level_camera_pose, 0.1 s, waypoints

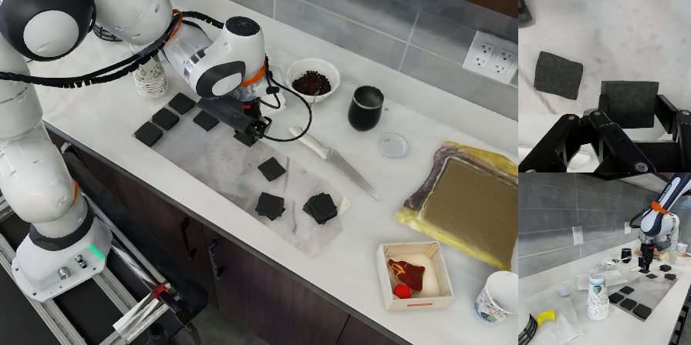R -32 968 782, 0 100 0, -80 0 60, 49. Camera 1043, 0 82 57, 100 0 0
R492742445500600500420500560049

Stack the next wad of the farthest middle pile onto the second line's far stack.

R493742446500600500420500560009
